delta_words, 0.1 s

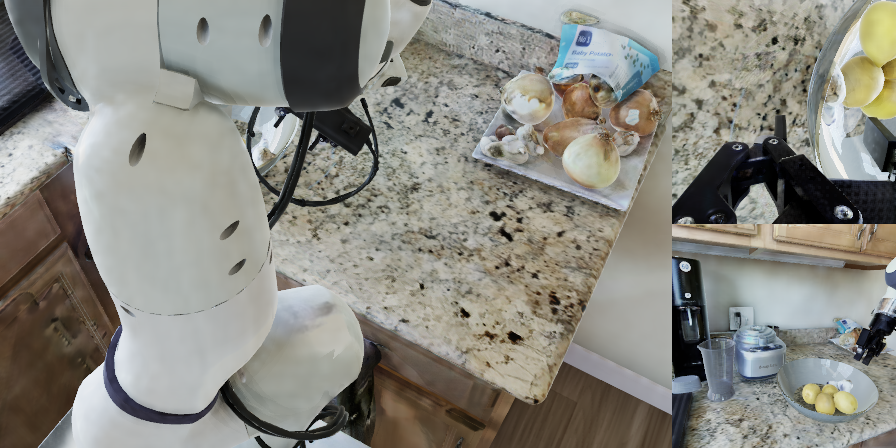R -63 714 750, -43 88 20, -82 -47 31, 60. Camera 846, 0 78 62, 100 0 0

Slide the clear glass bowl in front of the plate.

R right 5 up 3 near 8 cw 4 tipleft 5 open 1
